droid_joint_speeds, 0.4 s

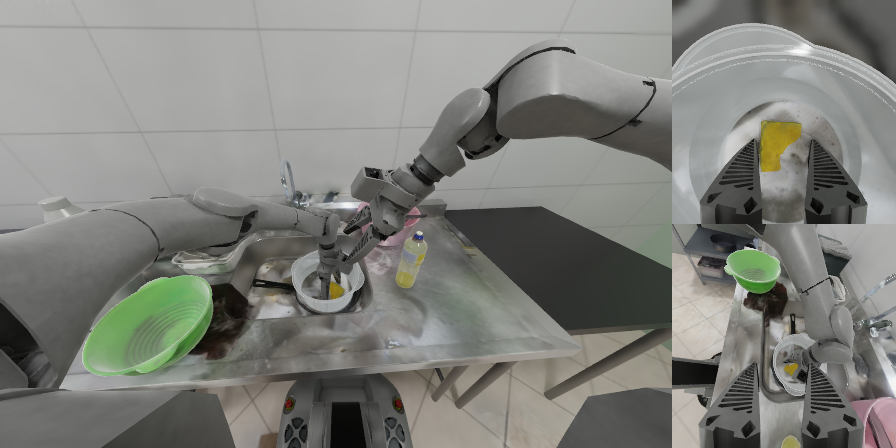R joints 23 -64 -72 -142 66 -65 32, 268 -6 404, 20 50 -84, 97 1 23, 87. L joints -8 13 115 -57 -16 12 -60, 405 46 45, -3 -5 -100, -87 50 0, 93. Base. Camera -110 25 718, 84 0 -55, 0 -100 -1

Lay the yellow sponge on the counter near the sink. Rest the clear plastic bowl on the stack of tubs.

[0.13, -0.02, -0.15, 0.00, 0.05, 0.07, -0.05, 0.26, -0.26, 0.19, -0.02, -0.41, -0.07, 0.18, -0.11, 0.21, 0.000, 0.000, 0.000]
